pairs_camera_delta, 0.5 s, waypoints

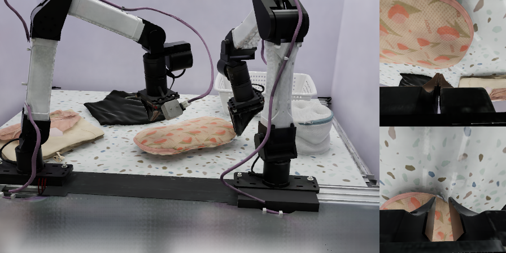R 148 12 1281, 28 88 38, 9 36 -93, 27. L -105 -25 1242, 4 87 49, -80 32 -51, 0. Camera 547, 1 -93 -37

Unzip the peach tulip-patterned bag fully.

R: position x=-2 y=+18 z=+7 rotation rx=+0.0 ry=-1.0 rz=-0.2 grip=-1
